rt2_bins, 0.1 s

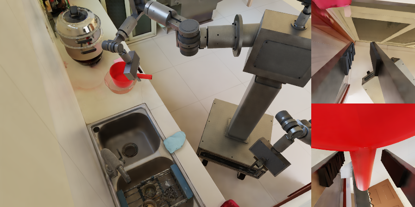R 177 -768 101, -28 25 -93, -95 -22 22, 58. L 552 28 100, 34 -25 -91, -57 -82 1, 24. Base. Camera 1121 -265 1228, -55 -23 -80, -38 92 0

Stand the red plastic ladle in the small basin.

0 128 128 128 128 128 128 118 128 128 128 128 128 128 192 128 128 128
